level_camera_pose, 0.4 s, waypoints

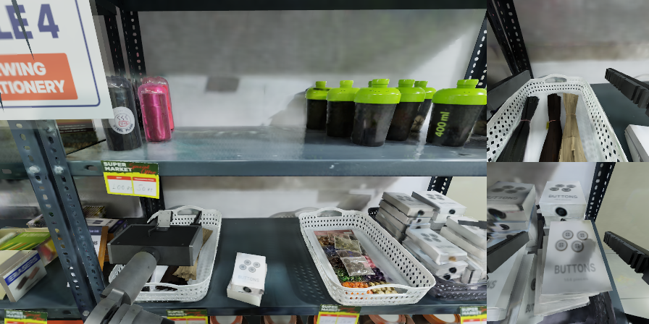R 652 353 489, 1 49 87, 100 0 -1, 92. L -167 318 482, 4 14 99, 100 0 -4, 92. Base. Camera 516, 0 33 94, 100 1 0
R663588372501549587600500499092 L458580370504514599600500496092 B500500500

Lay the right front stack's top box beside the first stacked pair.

R664590373500549587600499500092
